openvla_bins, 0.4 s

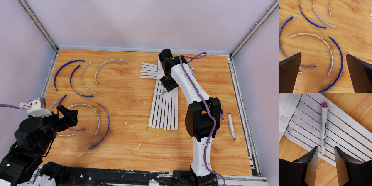R 153 -27 871, 26 26 93, 50 79 -36, 31. L -308 85 669, 0 -62 79, 95 -25 -20, 87. Camera 855, 0 -41 -91

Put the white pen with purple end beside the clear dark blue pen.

121 125 129 130 131 132 93 128 128 128 128 128 128 255
